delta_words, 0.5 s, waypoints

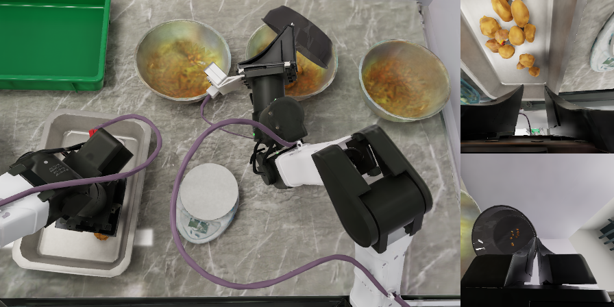R 144 638 487, -8 -24 97, -29 -92 -25, 4. L -173 779 171, 1 99 15, 99 1 -14, 46. Camera 848, 7 93 37, 100 -8 0

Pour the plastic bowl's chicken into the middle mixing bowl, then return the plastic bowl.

R right 4 up 3 away 1 tipnear 4 cw 2 tipleft 4 close 4 L right 0 tipaway 0 open 1
